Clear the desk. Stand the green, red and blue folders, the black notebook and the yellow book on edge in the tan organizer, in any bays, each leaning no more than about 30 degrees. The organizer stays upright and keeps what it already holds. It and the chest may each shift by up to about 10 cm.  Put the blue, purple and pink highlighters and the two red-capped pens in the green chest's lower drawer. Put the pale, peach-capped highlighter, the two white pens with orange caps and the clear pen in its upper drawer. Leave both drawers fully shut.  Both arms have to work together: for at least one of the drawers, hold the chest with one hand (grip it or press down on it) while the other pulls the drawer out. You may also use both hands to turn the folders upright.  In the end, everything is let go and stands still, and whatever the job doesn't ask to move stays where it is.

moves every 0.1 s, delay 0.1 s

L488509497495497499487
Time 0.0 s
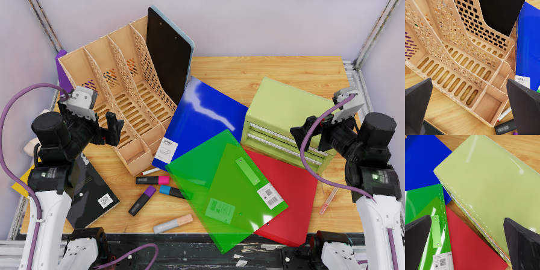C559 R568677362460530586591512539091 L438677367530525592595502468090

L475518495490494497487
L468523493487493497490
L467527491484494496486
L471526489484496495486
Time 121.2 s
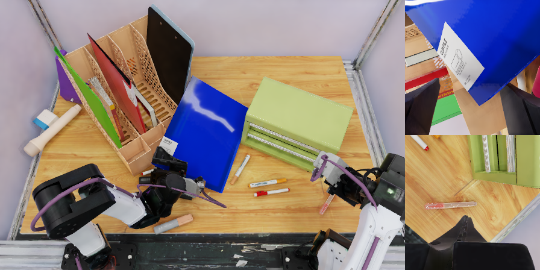C559 R590707333473574561554459574000 L468727361507537593484592465072

L513496513501503497500
L513495510501503497500
L513495508502502497500
L513495506502502497500
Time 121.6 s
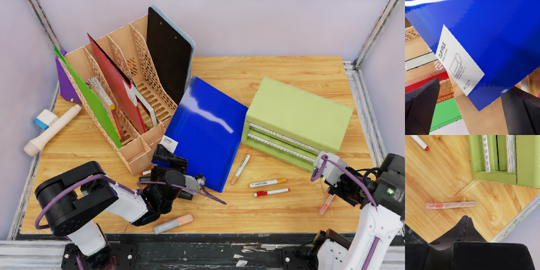C559 R590707333473574561554459574000 L468727363508537592483592464073

L513495506502502497500
L513495506502502497500
L511495505501502497500
L508496503501501497500
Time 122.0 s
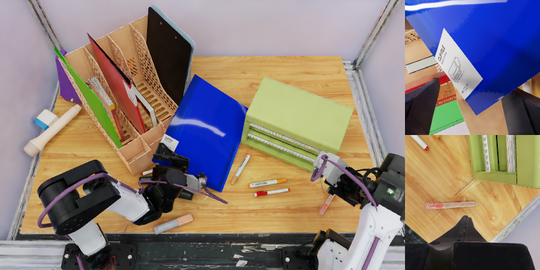C559 R590707333473574561554459574000 L470726364509537593484592465073

L504498501
hold
hold
hold
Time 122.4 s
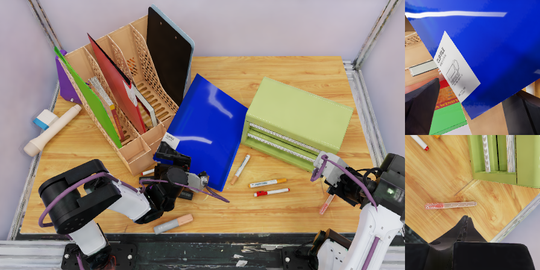C559 R590707333473574561554459574000 L471726365510536593485593466073

R485495499505495500533 L501492501504500500482
R471491497511490500533 L501484502508501500482
R468490497511489500528 L500483502508500500487
R464487498514489501535 L498481501509500500460
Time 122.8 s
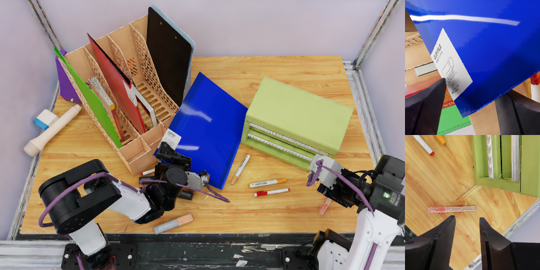C559 R586706332469572563548455575032 L472723366511533594485594469057

R462486500514489502533 L495482499509499502460
R469490501511491503523 L494485498507499501460
R470486502513493501500 L495487496506499499474
R473484505514495501500 L492489494505499502481
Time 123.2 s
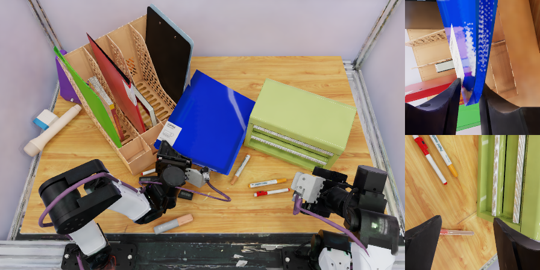C559 R572703330456563564534445576066 L473717367511523597485596478020

R477485506514497500500 L492492493503499502482
R478481508516499501500 L491492492503499503483
R481478513517503502500 L490491492503499504484
R484479515516505502500 L489494492503499504490
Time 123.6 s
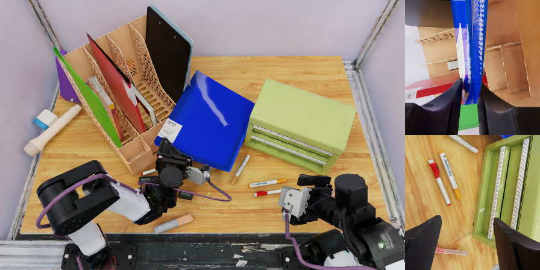C559 R560702327444557560517437576066 L474712367512518598486598484016

R480476515519504504500 L487495488502498505490
R480472518520506506500 L486492484503498505490
R482473518519506507500 L486492485503497505490
R475470515519503508500 L483493477502497506490
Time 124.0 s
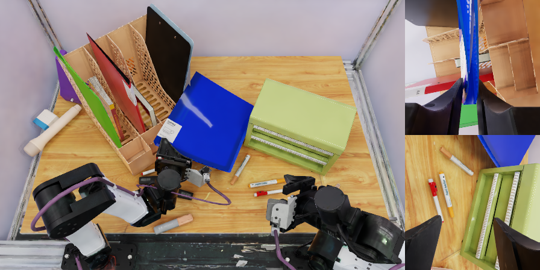C559 R551700325438552559507429570066 L474710366513515598484598487016

R471469516520502508500 L481493472502496506490
R473473514517501507500 L480493472501496505490
R466471511518497507500 L478493470501496505490
R464468510519496507500 L477493470500495504490
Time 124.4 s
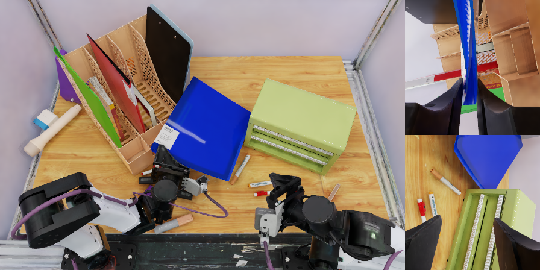C559 R540697325431542559501419559066 L472707358514514598480597489015

R468469509518496507500 L477496473500495504490
R462469506519493507500 L475496471499495502490
R461467506520492508500 L473497469498495499490
R466468505517493508500 L474501472497495499490
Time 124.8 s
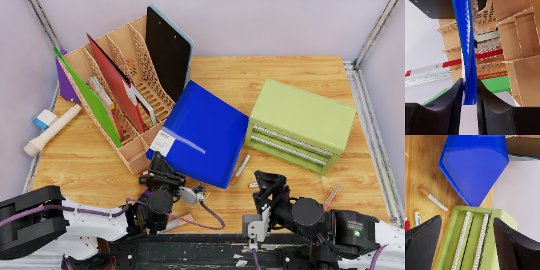C559 R530694326426535558496412548066 L470703350515513598478597490015

R476471504513495508500 L472500470496495496490
R487473504509498509500 L471503471495495496490
R493477503506500509500 L472502474496495497490
R496481504504501508500 L476493480496496493490
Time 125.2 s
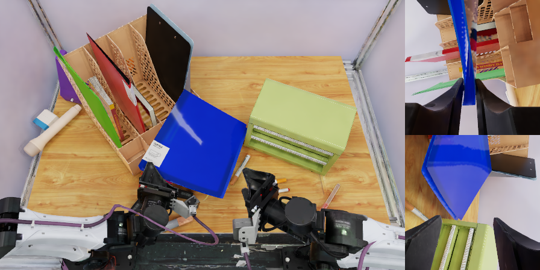C559 R524690326422528556494408538066 L467701341519516597485598487015

R498484504503502507500 L478490487496497492490
R498486503503502506500 L481489490497497492490
R499488503502502505500 L484489495497498493490
R499491503501502504500 L488490500498498494490
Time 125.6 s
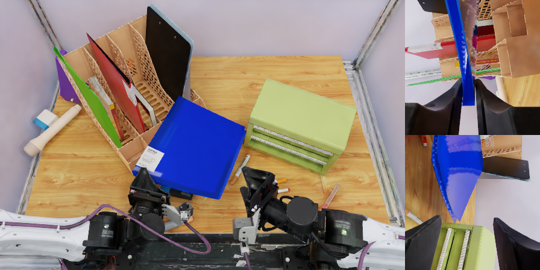C559 R523688326421525556497407536066 L464698336523519596494598482015

R500494502501502503500 L491490503498499494490
R501497502 L494490503498501494490
R501499502 L497489504498502494490
R501502501 L499488504498502494490
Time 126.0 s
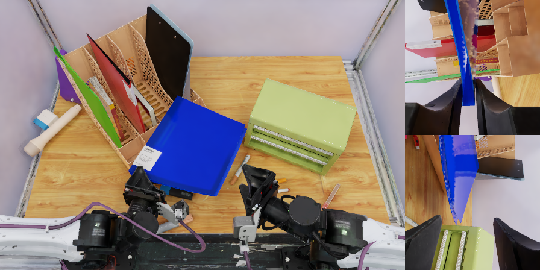C559 R523686327420521557501406535066 L462696336525520595499598480015

R501503500 L500490503498502495490
R501503500 L500492502499501497490
R500502499 L500494501
L499496501
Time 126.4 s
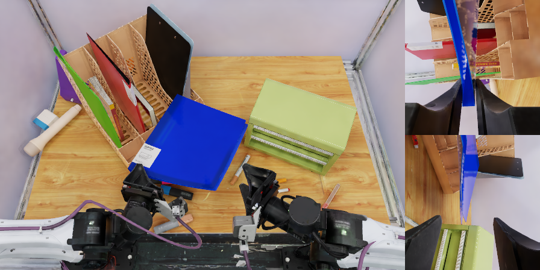C559 R523686327421521558501406535066 L462694337528521594502597478015

L498496501
L498495501
L498496501
L498496500
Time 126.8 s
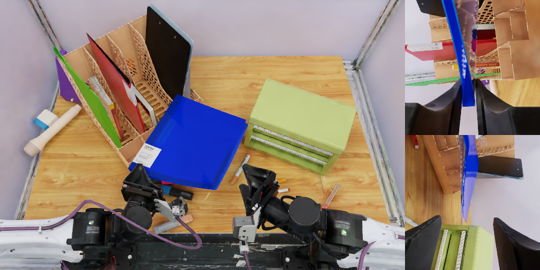C559 R523686327421521557501406535066 L462694337528521594502597478015

L498498500
L498499500
hold
hold
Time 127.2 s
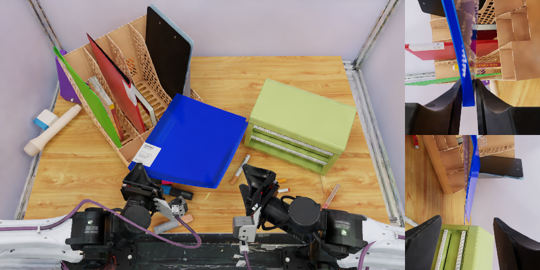C559 R523686327421521557501406535066 L462693337528521594503597478015

hold
hold
hold
hold
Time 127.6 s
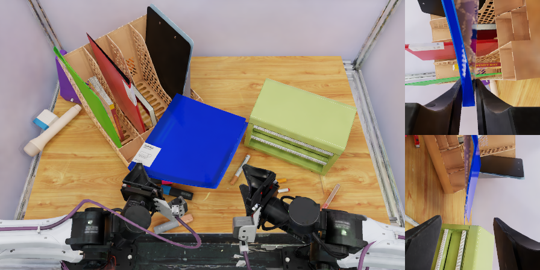C559 R523686327421521557500406535066 L462693337528521594503597478015

hold
R496504513497496501500
R491508526495493503500
R485509532495491503500
R475506525497488505500
R470498505500484506500
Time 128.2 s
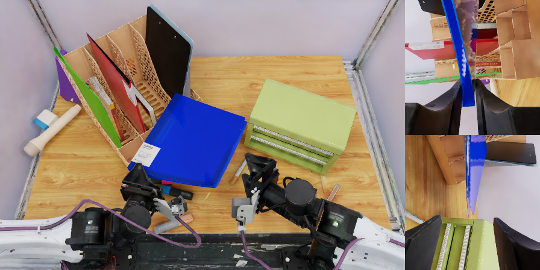C559 R525691338425527560501409541066 L462693337528521594503597478015

R469489501503486507500
R474484503504490507500
R476482506505493506500
R482482506505495506500
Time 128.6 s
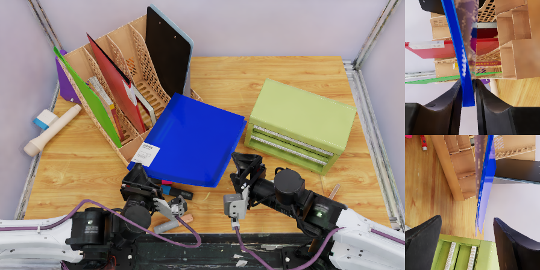C559 R517695339419528551497411545066 L462693337527520594503597478015

R484478506506496506500
R486471506507497507500
R485470507507497508500
R485471508506498507500
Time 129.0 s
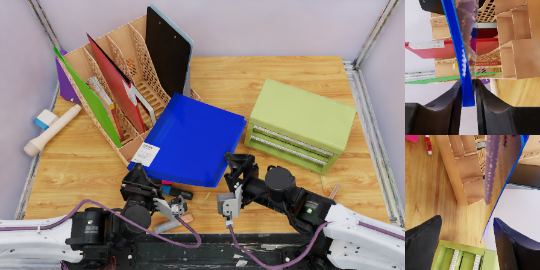C559 R514698340418531549494411546066 L462693337527520594503597478015

R486470509506498507500
R485469508506498507500
R487469507507498507500
R490470505506498507500
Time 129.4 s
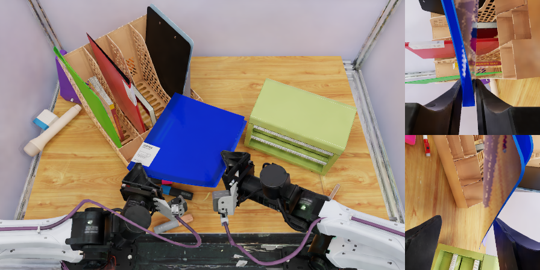C559 R511698341418531549494412546066 L462693337527520594503597478015

R492471505506498507500
R493471504506498507500
R493472504506498507500
R494472503506498507500
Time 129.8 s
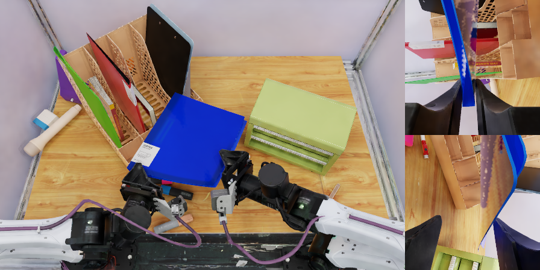C559 R510697342418530549495411546066 L462693337527520594503597478015

R494475503505498506500
R496483501504499504500
R499492500
hold
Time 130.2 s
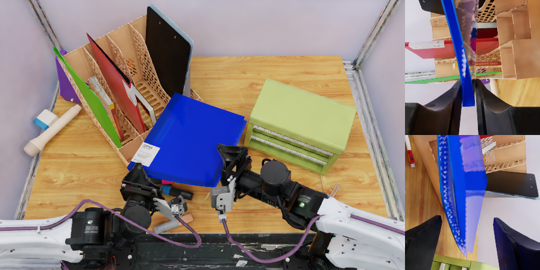C559 R508690343416523549499409541066 L462693337527520594503597478015

R502502500
R502502500
R501502499
R501502499
R501503500
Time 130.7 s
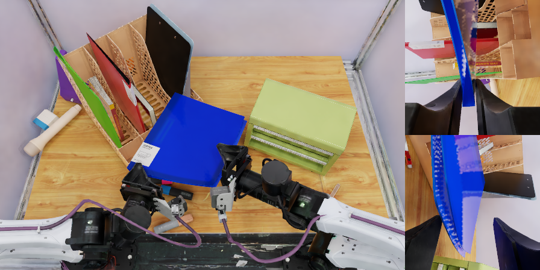C559 R508689343416522549500409541066 L462693337527520594503597478015

R502504501
R502504501
R501504500
R501504500
R501504500
R501504500
R501504500
R501504500
R501504499
R500504499
R500504499
R501504500499500499460
R501503500499500499460
R501503500499500499460
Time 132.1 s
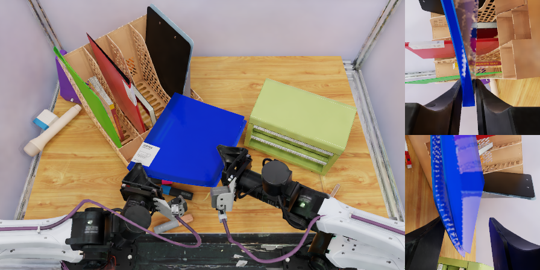C559 R508689343415522549500409540041 L462693337527520594503597478015

R500503499499500499473
R500502499499500499477
R500500500500500500492
R500499501500500501495
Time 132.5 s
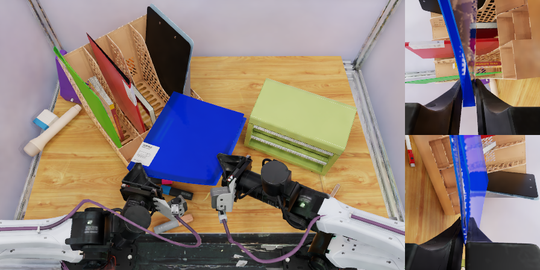C559 R508691342416524549498409541007 L462693337527520594504597478015

R500499501500500501495
R499499500500500501495
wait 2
L500501500500500500533
L500501500500500500533
R499498500 L500501500500500500530
R499493501
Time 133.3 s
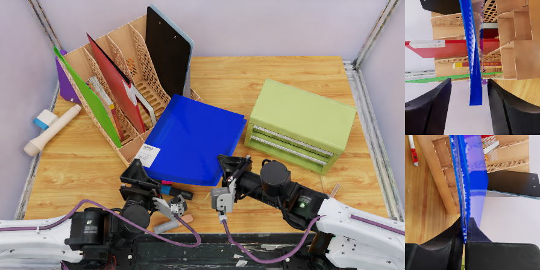C559 R509692342416525548498410543007 L462692337528519594506597478045

R498490501503499502495 L500503500
R498490501503499502495 L500503500
R498490501503499502495 L500503500
R499490502503500502495 L498501490
R499491501503500502495 L495499480
R499491501502500502495 L491497471
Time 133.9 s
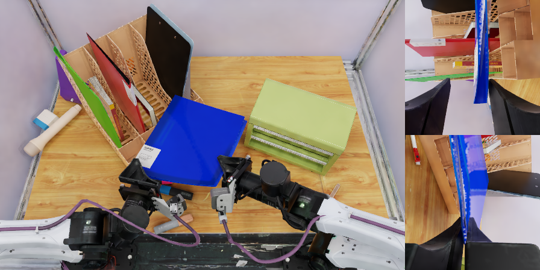C559 R509693342416526548497410543007 L462692336528519594507597478047

R499491501 L484497470500498502500
R498478500495502505495 L479501482501495504500
R497464499488503509495 L474504495503493504500
R497454499482505513495 L474501502504493502500
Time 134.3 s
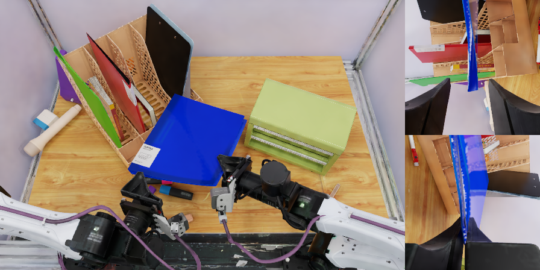C559 R509692342416525548498410543007 L465690326534523591505596474047

R500454498479507515495 L479498505504495500500
R504469498476508515495 L485495505504497500500
R507485498473508513495 L490494504504498501500
R508492499472508513495 L492494503504498501500
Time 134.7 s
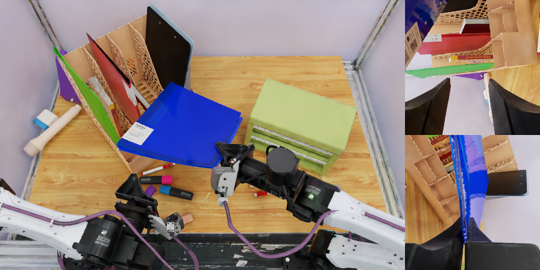C559 R507674343415517550516418555007 L461692326529523593506597475047

R508491499473509514495 L494496502504499502500
R507485499474509516495 L496497502503499502500
R506481499475509517495 L498498501
R508480500475510518495
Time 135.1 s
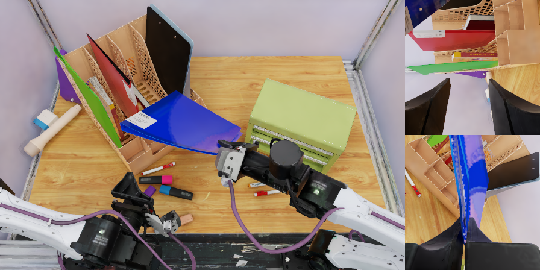C559 R508672343416517552528433568007 L459691327528520594507597477047

R508482500476510518495
R508487500476511519495
R508491499477511519495
R509492500477512519495
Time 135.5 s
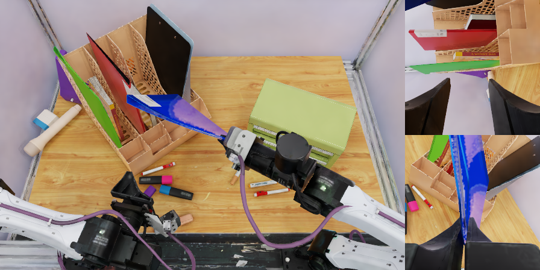C559 R510666344419514557546456577006 L458690327528519594506597478047

R509491500478512520495
R509490501478513521495
R509489501479513521495
R509488502479513521495
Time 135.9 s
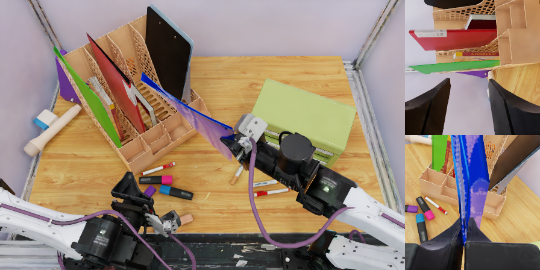C559 R512665344423511563560479578006 L458690327528519594506597478047

R508487502480513522495
R507488501485510517495
R506491500489507512495
R504492500494504507495
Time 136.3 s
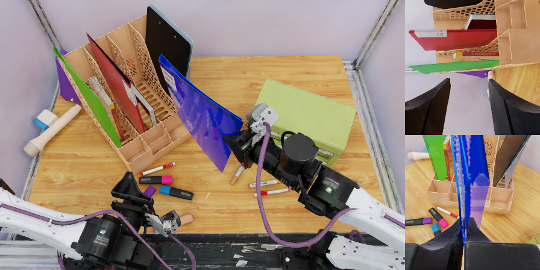C559 R513663345428510569569501572006 L458690327528519594506597478047

R503493499496503504495
R502494498497502503495
R503494499497502503495
R503495500498501502495
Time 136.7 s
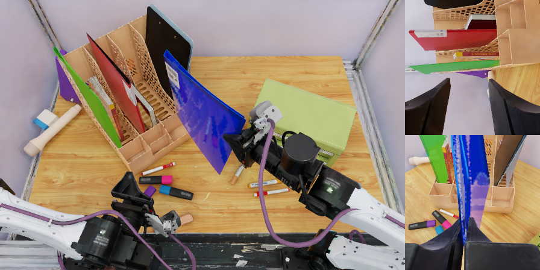C559 R514663346429509570571506571006 L458690327528519594506597478047

R502498499
hold
R500502499
R500503500
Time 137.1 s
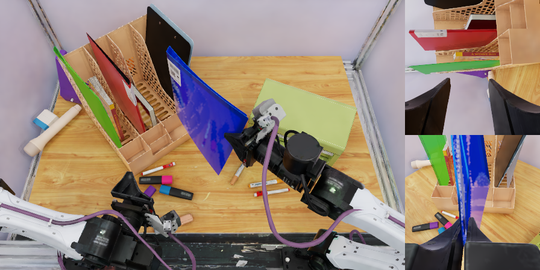C559 R514661345430508571571509570006 L458690327528519594506597478047

hold
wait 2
R490501511
R481502523
R476502529500499501495
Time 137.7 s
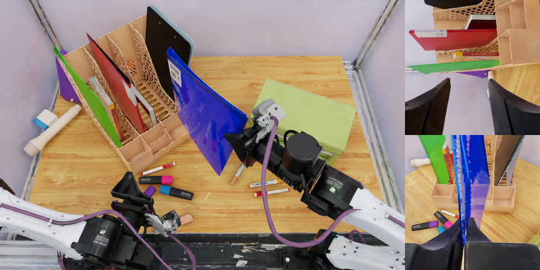C559 R514662346430510571572509569006 L459690327528519594506597478047

R471498534501497503495
R470497534502495503495
R475487527504495505495
R474480530505494507495
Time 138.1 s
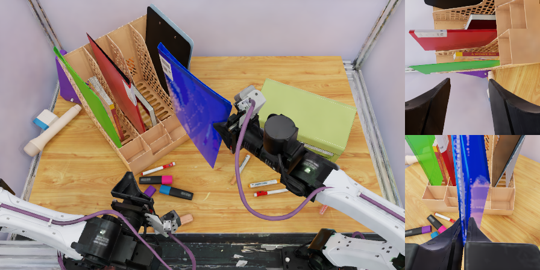C559 R508667356431515571572509569006 L459690327528519594506597478047

R475480532506493507495
R480482525505494506495
R480486527505495504495
R478486526505494504495
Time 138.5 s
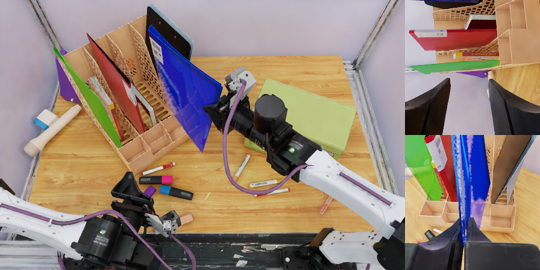C559 R502664367429511569570510570006 L459690327528519594506597478047

R471484530505495504495
R467487532506496504495
R466490531505499504495
R465492529505501504495
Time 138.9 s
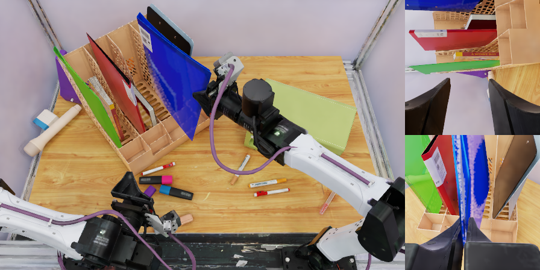C559 R495662375427509567568511573006 L459690327528519594506597478047

R466491528505502504495
R468491527506503504495
R471492524505502504495
R475493523505502503495
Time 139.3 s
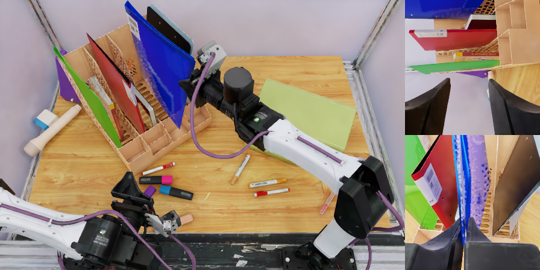C559 R485662386427506569569510572006 L459690327528519594506597478047

R479495523505501503495
R481496523505501503495
R487496516504501502495
R489496515504501502495
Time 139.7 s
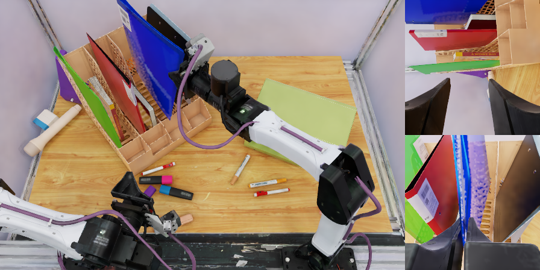C559 R479662392428503569569510572006 L459690327528519594506597478047

R490496514504501502495
R490495516504501502495
R492497513503500502495
R493499511503500501495
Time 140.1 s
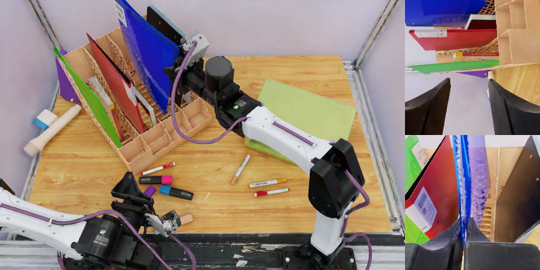C559 R476661395428502569569510572006 L459690327528519594506597478047

R493499509
R493497510503500501495
R493498511503500501495
R494499512503500501495
